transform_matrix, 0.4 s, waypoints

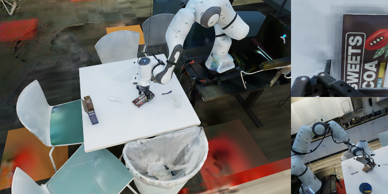R 594 105 11, 0 -2 -100, -46 89 -2, 88. Camera 815 933 1058, -17 -61 -77, -97 26 0
matrix: -0.886 -0.463 -0.005 0.594 -0.463 0.886 -0.020 0.105 0.013 -0.016 -1.000 0.011; gripper: 0.088

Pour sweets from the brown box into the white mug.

matrix: -0.895 -0.446 -0.005 0.594 -0.446 0.895 0.001 0.106 0.004 0.003 -1.000 0.011; gripper: 0.048
